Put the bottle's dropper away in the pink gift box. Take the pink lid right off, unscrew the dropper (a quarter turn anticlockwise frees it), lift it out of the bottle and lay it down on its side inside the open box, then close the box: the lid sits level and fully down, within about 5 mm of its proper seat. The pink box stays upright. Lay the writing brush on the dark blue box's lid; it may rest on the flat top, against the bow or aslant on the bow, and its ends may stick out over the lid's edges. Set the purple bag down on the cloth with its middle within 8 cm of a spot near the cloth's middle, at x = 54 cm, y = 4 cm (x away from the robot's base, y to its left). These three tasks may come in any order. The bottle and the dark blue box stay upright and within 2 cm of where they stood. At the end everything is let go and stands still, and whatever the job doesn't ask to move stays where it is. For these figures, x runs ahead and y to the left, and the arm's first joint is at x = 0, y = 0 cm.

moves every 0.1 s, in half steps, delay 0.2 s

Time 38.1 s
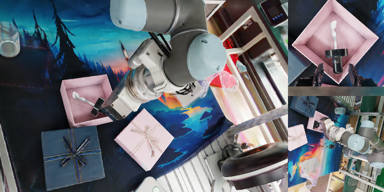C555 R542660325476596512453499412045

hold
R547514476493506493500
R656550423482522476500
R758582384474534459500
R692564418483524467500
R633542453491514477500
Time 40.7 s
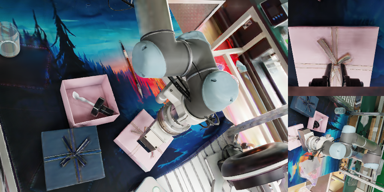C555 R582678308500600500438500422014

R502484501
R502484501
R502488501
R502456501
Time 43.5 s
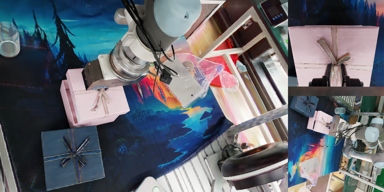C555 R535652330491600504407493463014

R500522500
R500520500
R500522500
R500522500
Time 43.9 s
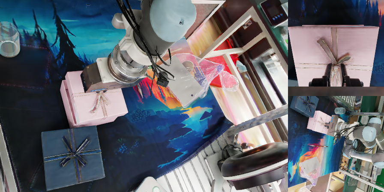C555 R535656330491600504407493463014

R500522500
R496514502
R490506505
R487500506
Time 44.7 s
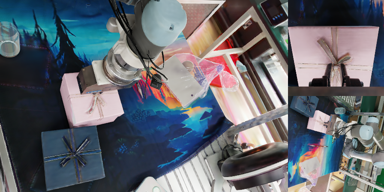C555 R532660331491600504407494463014

R493504503497500493490
R496506502497500491490
R497506501497500491490
R497506501494500491490
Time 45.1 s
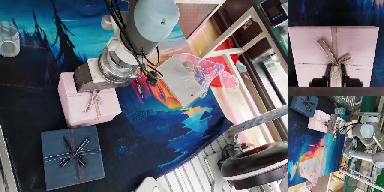C555 R531661332495600503407496463014

R499506502494500491490
R499506502497500493490
R499508502
R500508500
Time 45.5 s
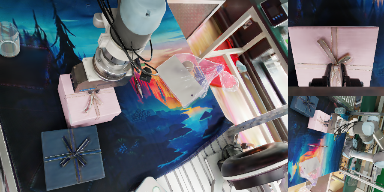C555 R530662332500600500407500463014

R500512500
R500512500
R500512500
R500512500
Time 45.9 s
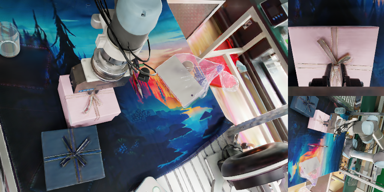C555 R530664332500600500407500463014

R502514501
R502514501
R502512501
R500512500
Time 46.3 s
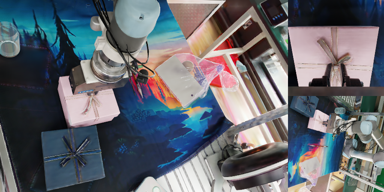C555 R530666332500600500407500463014

R502512501
R502510501
R502508501
R502504501500500500521
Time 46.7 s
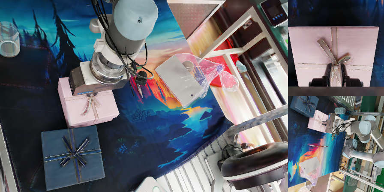C555 R530667332500600500407500463014

R502504501500500500521
R502502501500500500516
hold
hold
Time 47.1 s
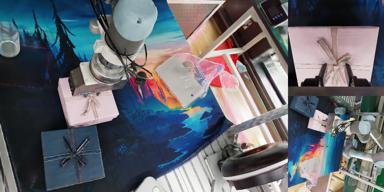C555 R530668332500600500407500463033

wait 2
R500490500
R500480500
R500472500500500500506
R498468499500500500506
R513464516500498500500
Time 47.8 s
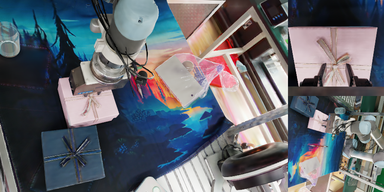C555 R531666332500600501407500463036

R529458533499494502500
R541454546497494501500
R541456546
R525472528
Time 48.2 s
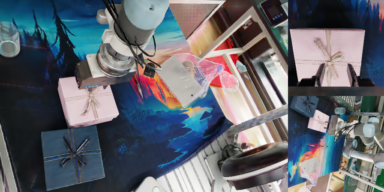C555 R535659337500600500408500461039

R511488512
hold
hold
hold
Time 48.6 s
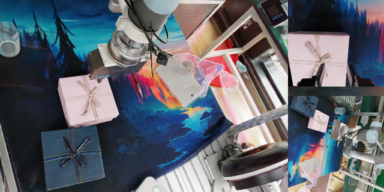C555 R538656340500600500408500461039

hold
R521512516
R575550561
R634594621
R658622668
R636616675
R588582632
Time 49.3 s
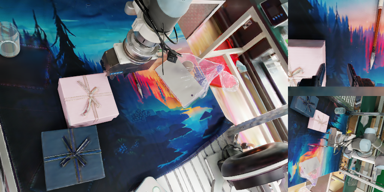C555 R557670358500600500408500461039

R539536564
R509508515
hold
hold
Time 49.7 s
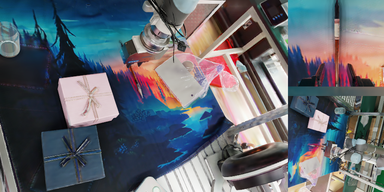C555 R568680375500600500408500461039

hold
R501508498
R501518498
R500524500
R499526502
R500522500
R500518500
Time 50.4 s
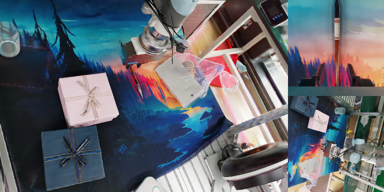C555 R568683375500600499408500461039

R500512500
R499510502
R500506500502500501460
R500504500502500501460
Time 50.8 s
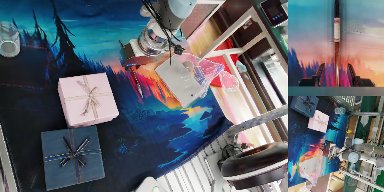C555 R568686375500600499408500461039

R500502500502500501476
R500502500500500500492
R500502500500500500493
R500502500500500500493
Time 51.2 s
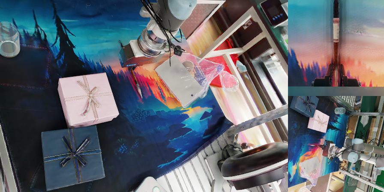C555 R568686375500600500408500461008

R500492500
R500482500
R500476500
R501478498
R501458498
R501434498
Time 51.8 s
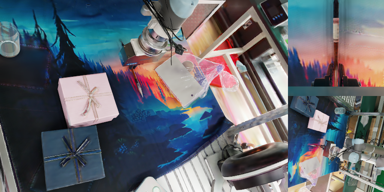C555 R568683375500600500408500461008

R501444498
R500474500
hold
hold
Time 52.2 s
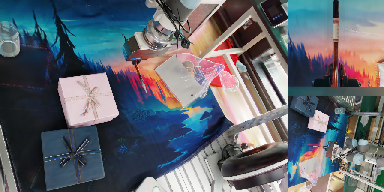C555 R568675375500600500408500461008

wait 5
R499498490
R495488461500504500493
R486476419500506500493
R475466378500510500493
R462460346500512500493
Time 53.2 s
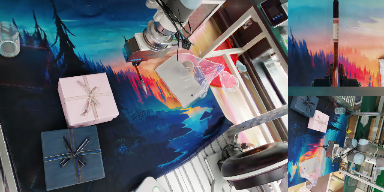C555 R567673369500600500407500463008

R445458321500516500493
R424460306500516500493
R404466301500518500493
R385472303501518498493
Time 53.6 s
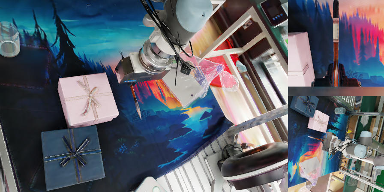C555 R558665338500600500404500471008

R370480315503518499493
R359488331502516501493
R360498353502516501493
R368504377500514500493
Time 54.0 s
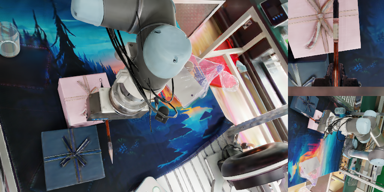C555 R536660303500600500402500482008

R383508404500512500493
R410508434500508500493
R441508462
R475506484
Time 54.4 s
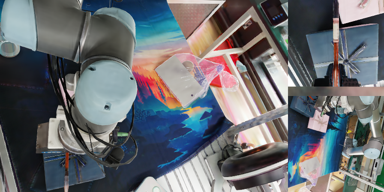C555 R514660284500600500401500489008

R493504496
hold
hold
hold
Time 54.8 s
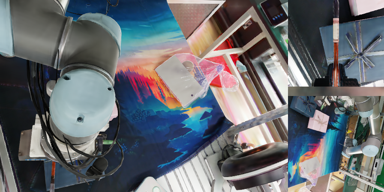C555 R511661282500600500401500490008

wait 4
R500510500
R500520500
R500528500
R500524500
R500516500
R500514500
R500514500
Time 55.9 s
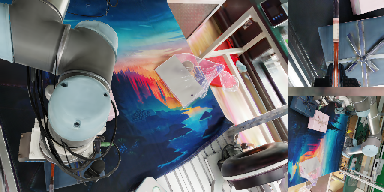C555 R510665282500600500401500490008

R500514500
R500510500
R499508502
R501506503
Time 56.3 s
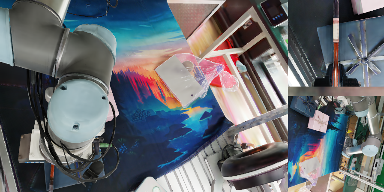C555 R510667282500600500401500490008

R502504501500502500515
R500500500500502500515
R500498500500500500510
hold
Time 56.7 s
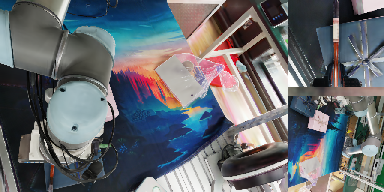C555 R510668282500600500400500491020

hold
hold
hold
R500490500
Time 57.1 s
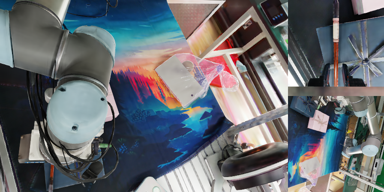C555 R510667282500600500400500490021

R500480500
R500468500500500500540
R500462500500500500540
R500472500500500500539
R500486500500500500520
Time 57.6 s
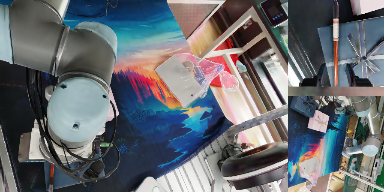C555 R510663282500600501400500490055

R500498500500500500508
hold
hold
hold
